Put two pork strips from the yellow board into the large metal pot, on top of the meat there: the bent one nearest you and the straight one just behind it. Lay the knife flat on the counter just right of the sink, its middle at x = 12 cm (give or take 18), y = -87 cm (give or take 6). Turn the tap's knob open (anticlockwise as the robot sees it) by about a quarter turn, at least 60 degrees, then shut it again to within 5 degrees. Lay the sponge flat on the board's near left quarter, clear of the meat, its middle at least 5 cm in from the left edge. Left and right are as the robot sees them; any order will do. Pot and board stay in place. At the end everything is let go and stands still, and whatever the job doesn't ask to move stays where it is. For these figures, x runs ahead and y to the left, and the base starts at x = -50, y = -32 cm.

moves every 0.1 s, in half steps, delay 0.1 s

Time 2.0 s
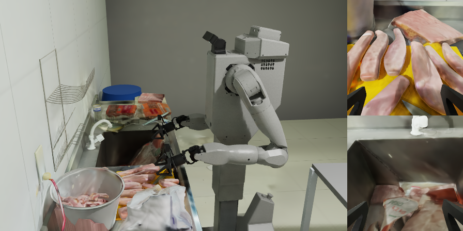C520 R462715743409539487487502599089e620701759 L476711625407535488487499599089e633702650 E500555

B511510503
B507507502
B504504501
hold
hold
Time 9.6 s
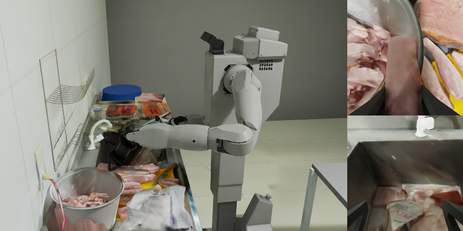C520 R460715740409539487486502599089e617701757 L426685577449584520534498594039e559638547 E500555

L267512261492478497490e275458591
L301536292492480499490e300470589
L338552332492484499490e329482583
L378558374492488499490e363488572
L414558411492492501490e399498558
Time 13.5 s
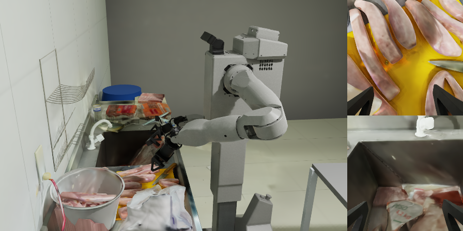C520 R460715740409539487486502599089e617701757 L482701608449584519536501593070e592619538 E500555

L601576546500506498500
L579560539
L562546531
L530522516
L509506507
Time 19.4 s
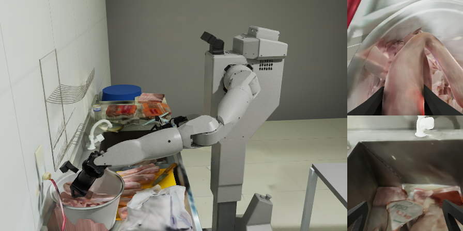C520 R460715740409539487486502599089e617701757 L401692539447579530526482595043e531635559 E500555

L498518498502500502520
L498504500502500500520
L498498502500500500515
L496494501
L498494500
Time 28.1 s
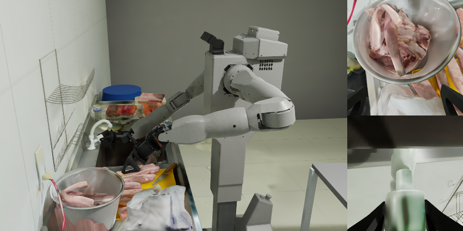C520 R377721748412483456544508410044e517679801 L451666548430570511516501599088e596610537 E500555

R501502506456526482500
R501504504456526482500
R502504502456524482500
R502504502456524482500
R502504502454524481500
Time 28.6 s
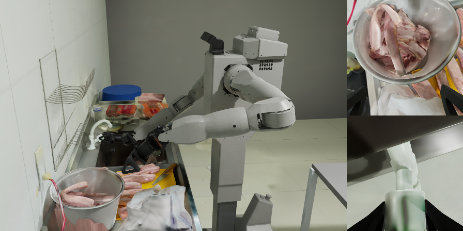C520 R377721749403486482522466409044e522685798 L451666548430570511516501599088e596610537 E500555

R502502500456524482500
R502502498456524482500
R502502498456524482500e521530465
R502504500456524482500e519530462
R502502500456524482500
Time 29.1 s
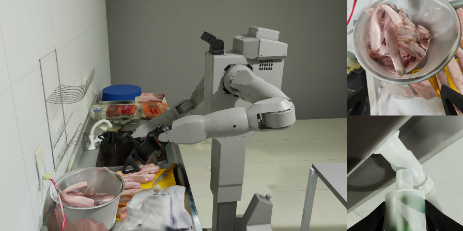C520 R377721750400501506495431428044e525690792 L451666548430570511516501599088e596610537 E500555

R503500496458522482500
R503500496460520484500
R503500496467516487500
R501500496475514490500
R501500496488508496521
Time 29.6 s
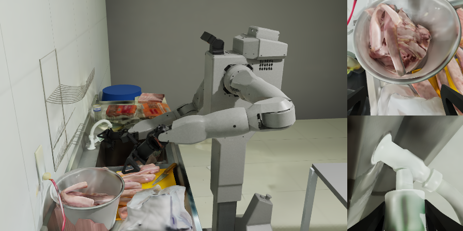C520 R377722750404519519475415455044e527694785 L451666548430570511516501599088e596610537 E500555

R502500498496504499521e504508486
R503502494500498500513
R503506492
R505510493
R505510493
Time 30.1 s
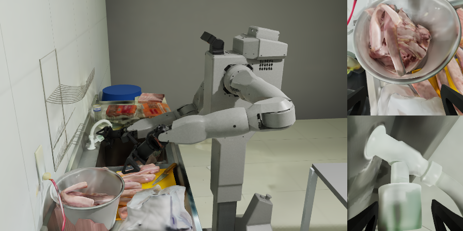C520 R376720752404519521474413458063e527695784 L451666548430570511516501599088e596610537 E500555

R503506494
R503502496
hold
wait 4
R529494494
R561488486
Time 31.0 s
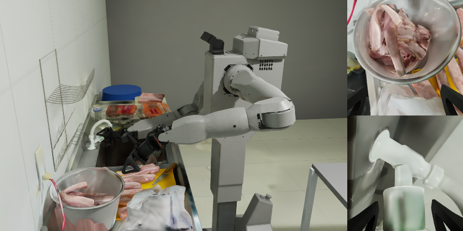C520 R378720750404520520473413458063e530695786 L451666548430570511516501599088e596610537 E500555

R595488487500500498527
R613496504499502496527
R627498516499504496515e604514549
R635500519497504493500e615514545
R628498549486506482500e612502552
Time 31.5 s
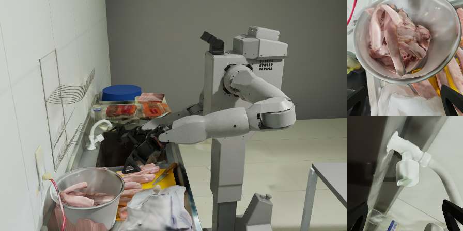C520 R403718749405523521470413460089e546697796 L451666548430570511516501599088e596610538 E500555

R623492574476508472500e608486568
R578488616469514461500e572474573
R538482643466516455500e536464572
R502474640469514461500
R487478621471512464500
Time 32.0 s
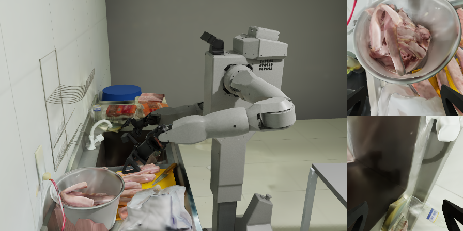C520 R418715774420557519441420487089e559693807 L451666548430570511516501599088e596610537 E500555

R489494622469514461500
R487500623469514461500
R484502629469514461500
R479500634471516464500
R480504630471516464500
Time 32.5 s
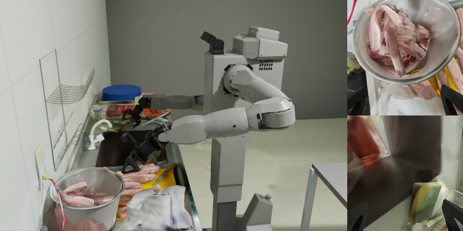C520 R417718803449586505416449516089e551686815 L451666548430570511516501599088e596610537 E500555

R482508625471516466500
R484502603478512473500
R485498581483510479500e447462517
R488492545491506491500e470474514
R491488519
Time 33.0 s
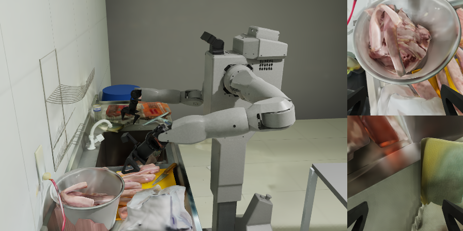C520 R415722825470595491409474532089e539679819 L451666548430570511516501599088e596610537 E500555

R495490503
R498496500
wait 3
B505501500
B510501500
B515501500
B518501500
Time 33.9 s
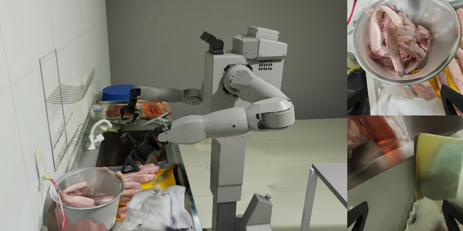C520 R413721826470595491409474532089e537678819 L449666548430570511516501599088e595610537 E500555

B520501500
B520501500
B520501500
B520502500
B519502500
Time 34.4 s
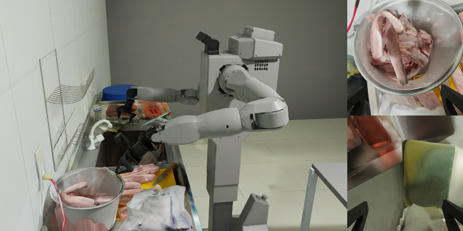C520 R407721825470595491409474532089e531678819 L443666547430570511516501599088e589610537 E500555

B519502500
B519501500
B519501500
B520501500
B520501500
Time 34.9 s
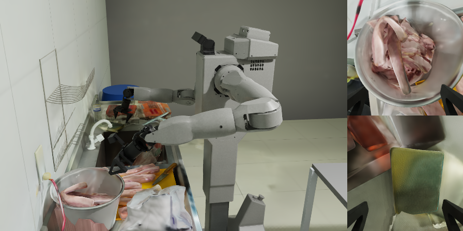C520 R401721824470595491409474532089e525678818 L437666547430570511516501599088e583610536 E500555

B520502500
B520502500
B514502500
B509501500
hold
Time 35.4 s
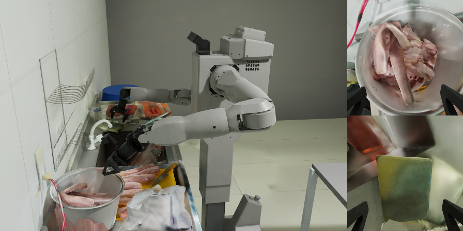C520 R395721823470595491409474532089e520678817 L432666546430570511516501599088e578610535 E500555

hold
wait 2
R495518493
R490536488
R490542486
R495540493
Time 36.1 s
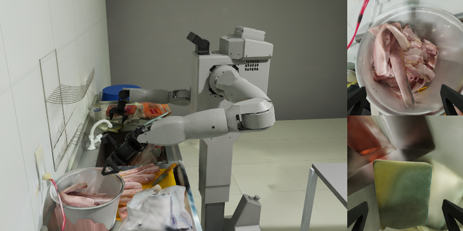C520 R394725821470595491409474531089e518679815 L432666546430570511516501599088e577610535 E500555

R496532499
R495528503
R488518502500498500500
R481510503
R475500507498500498500
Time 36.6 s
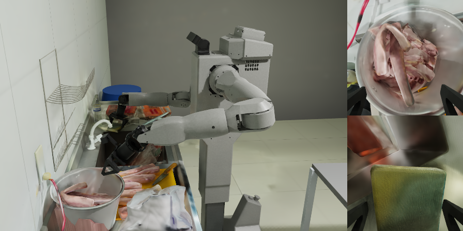C520 R393732822471595491408475530089e516680813 L432666546430570511516501599088e577610535 E500555

R473496506496500497500
R479500505495500491500
R488504500494500485500
R490508501491502479500
R486508502491502475500
